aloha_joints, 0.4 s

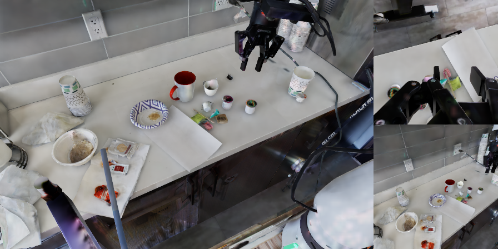R joints 1 -12 -10 -125 10 99 0, 422 -13 320, -23 25 -94, 22 95 20, 46. Camera -22 374 747, 58 -25 -78, -39 -92 0
[0.021, -0.205, -0.167, -2.186, 0.181, 1.725, -0.005, 0.52]

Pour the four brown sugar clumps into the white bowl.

[0.037, -0.110, -0.062, -2.356, 0.285, 2.131, 0.507, 0.52]
